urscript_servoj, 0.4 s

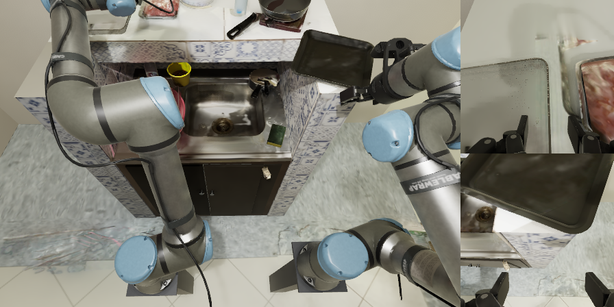R joints -72 -53 -112 -79 84 14, 367 -334 579, 48 2 -88, 3 -100 0, 88. L joints -73 -120 -53 -61 91 21, 841 396 600, 59 18 -79, 0 -98 -22, 49. Camera -116 42 1085, 53 -2 -85, -2 -100 2
servoj([-1.2553, -0.9285, -1.9483, -1.3719, 1.4612, 0.2488]) # right
rq_move(0) # right
servoj([-1.2792, -2.0867, -0.9200, -1.0581, 1.5922, 0.3591]) # left
rq_move(113) # left

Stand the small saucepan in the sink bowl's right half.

servoj([-1.2846, -2.0828, -0.8941, -1.0833, 1.6003, 0.3595]) # left
rq_move(115) # left
